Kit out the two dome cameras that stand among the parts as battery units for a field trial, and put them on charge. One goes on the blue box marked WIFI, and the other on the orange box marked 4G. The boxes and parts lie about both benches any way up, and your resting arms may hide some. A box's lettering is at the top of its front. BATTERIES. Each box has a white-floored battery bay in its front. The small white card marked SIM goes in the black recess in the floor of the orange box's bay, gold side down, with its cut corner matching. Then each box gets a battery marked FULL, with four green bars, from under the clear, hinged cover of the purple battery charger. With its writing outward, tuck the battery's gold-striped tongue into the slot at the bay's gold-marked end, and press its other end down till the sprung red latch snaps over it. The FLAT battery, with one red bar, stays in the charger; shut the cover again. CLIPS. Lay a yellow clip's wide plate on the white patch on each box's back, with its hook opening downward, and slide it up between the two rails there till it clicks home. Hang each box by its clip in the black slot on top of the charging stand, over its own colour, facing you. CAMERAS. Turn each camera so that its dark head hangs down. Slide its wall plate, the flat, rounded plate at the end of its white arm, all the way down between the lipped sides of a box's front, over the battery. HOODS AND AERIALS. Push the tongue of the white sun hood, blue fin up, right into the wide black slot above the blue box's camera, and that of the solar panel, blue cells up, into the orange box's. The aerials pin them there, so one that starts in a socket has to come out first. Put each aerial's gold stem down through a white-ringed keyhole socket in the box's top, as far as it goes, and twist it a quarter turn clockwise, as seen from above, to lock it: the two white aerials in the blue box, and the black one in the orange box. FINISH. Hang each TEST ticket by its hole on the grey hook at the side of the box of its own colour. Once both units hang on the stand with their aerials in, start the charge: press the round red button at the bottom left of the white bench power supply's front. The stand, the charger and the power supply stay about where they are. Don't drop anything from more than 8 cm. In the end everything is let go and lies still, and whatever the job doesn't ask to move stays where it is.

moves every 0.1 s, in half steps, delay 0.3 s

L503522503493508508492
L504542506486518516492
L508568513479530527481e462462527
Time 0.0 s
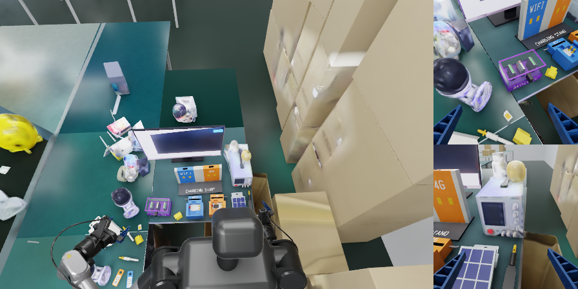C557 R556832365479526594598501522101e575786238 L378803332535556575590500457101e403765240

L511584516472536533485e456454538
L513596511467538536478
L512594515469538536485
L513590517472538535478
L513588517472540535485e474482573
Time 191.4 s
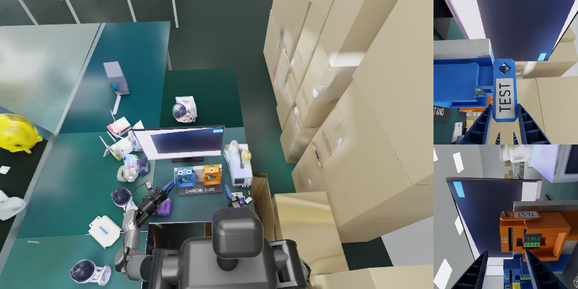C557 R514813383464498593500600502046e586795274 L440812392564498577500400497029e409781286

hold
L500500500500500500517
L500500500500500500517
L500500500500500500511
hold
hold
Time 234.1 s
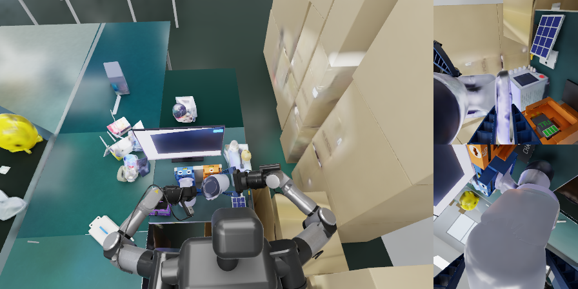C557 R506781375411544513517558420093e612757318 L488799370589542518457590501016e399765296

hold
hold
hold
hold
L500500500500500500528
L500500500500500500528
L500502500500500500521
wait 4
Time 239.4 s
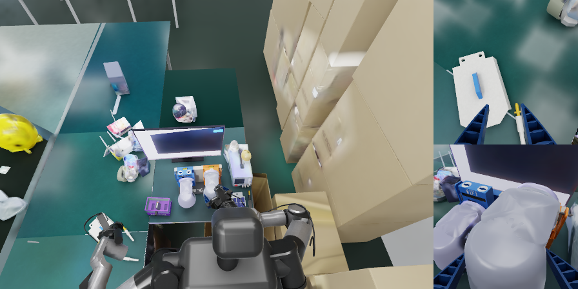C557 R495807375453547575585500553093e593771324 L355826333457575550577501564037e395742240

L481506494494490492500
L493498502
hold
hold
hold
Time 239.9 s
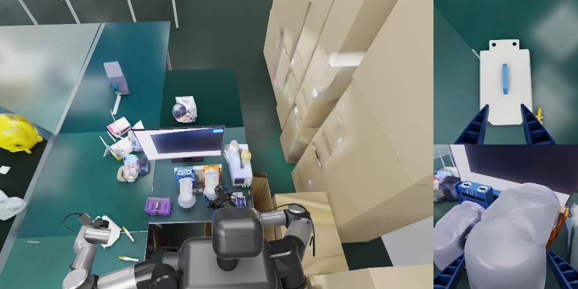C557 R495807376453546575585500553093e593771324 L341829329460587530560500580037e387732257

R501502503
R503506505502498501490
R503508505
R506510506502500501490
R504508506
R504510506502498501490
R504510506
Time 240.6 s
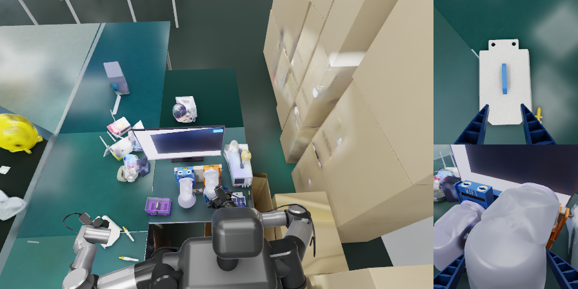C557 R495808376452545575584500554093e593771324 L341829329461587530560500580037e387732257

R507510504503498499490
R505508504
R504510501
R504512501
R502510501
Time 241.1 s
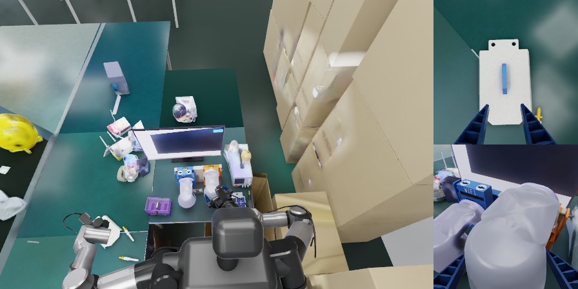C557 R496810377451544576584498555093e595771323 L341829329461587530560500580037e387732257

R500510500
R500508500
R498510499
R498510499
R498510499
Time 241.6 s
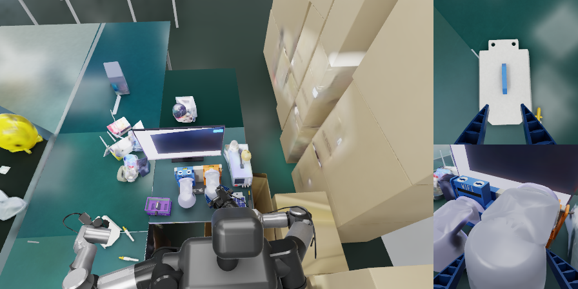C557 R497812378451544576584498555093e595772322 L341829330461587530560500580037e387732257

R498510499
R498510499
R499510497
R499510497
R498510499
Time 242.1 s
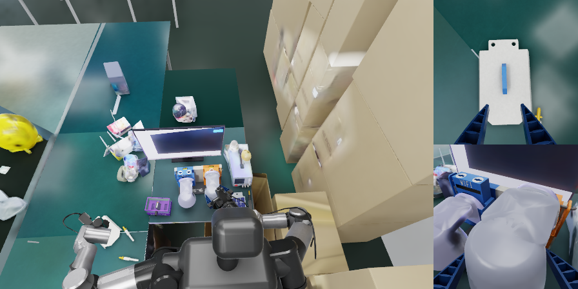C557 R497815378451544576584498555093e595773321 L341829330461587530560500580037e387732257

R498510499
R500508500
R498510499
R498510499
R499512497
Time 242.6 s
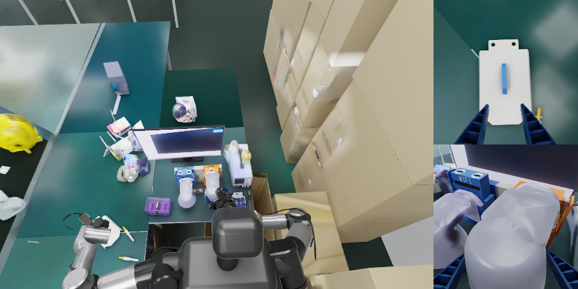C557 R497817378451544576584498555093e594774321 L341829330461587530560500580037e387732257

R501510498
R498510499
R498508499
R498510499
R498510499
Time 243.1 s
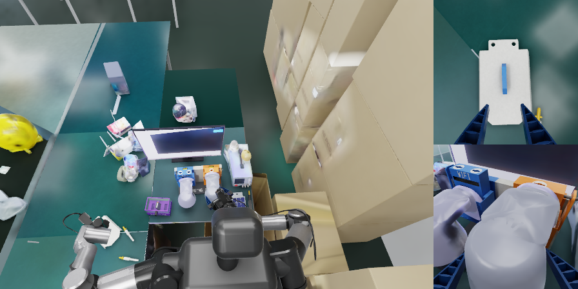C557 R497819378451544576584498555093e594775320 L341829330461587530560500580037e387732257

R499510497
R499510497e500510487
R500510500
R499508502
R499508502
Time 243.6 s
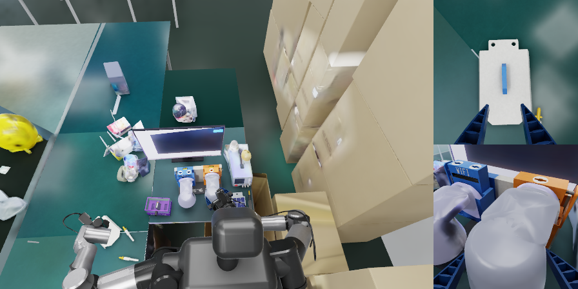C557 R496822378451544576584498555093e594776319 L341829330461587530560500580037e387732257

R498508499
R500510500
R498508499
R498508499
R498510499
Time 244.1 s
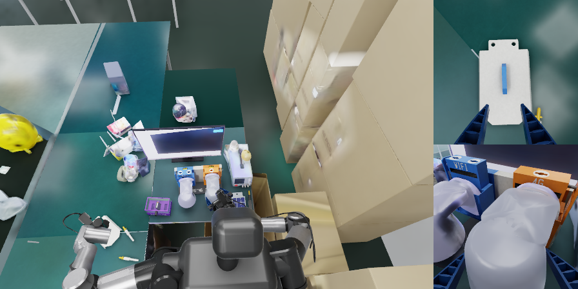C557 R497824378451544576584498555093e593777317 L341829330461587530560500580037e387732257

R499512497
R499510497
R499510497
R498510499
R498510499
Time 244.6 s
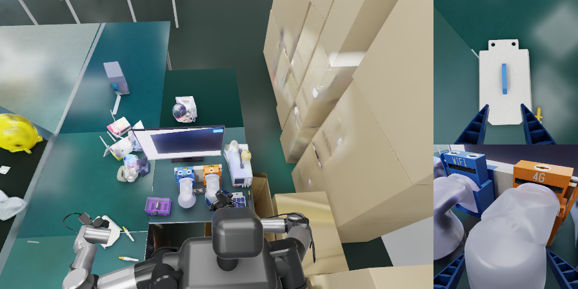C557 R497827378451544576584498555093e593778317 L341829330461587530560500580037e387732257

R498506499
R499506497
R499506497
R498506499
R498506499
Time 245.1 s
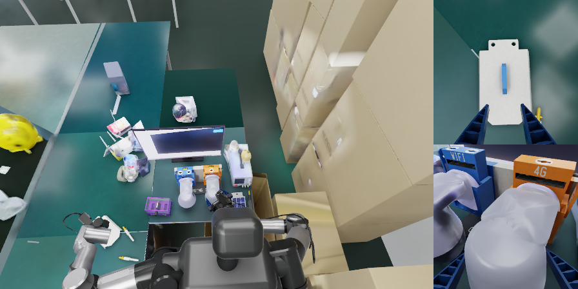C557 R497829378451544576584498555093e593779316 L341829330461587530560500580037e387732257

R498506499
R499506497
R499506497
R499508497
R499508497
